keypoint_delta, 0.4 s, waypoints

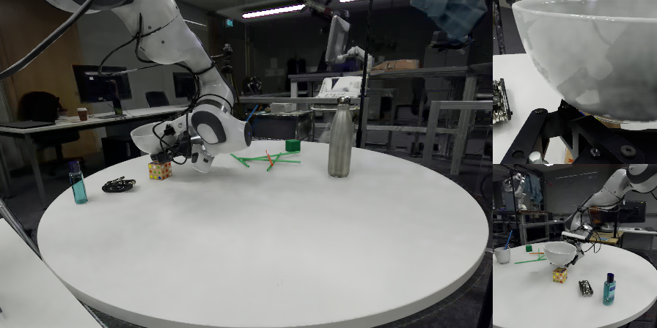R -299 218 896, -89 23 39, 36 -16 92, 74. Camera 300, -1 28 96, 100 3 0

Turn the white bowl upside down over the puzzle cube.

R487438495524513552472464452
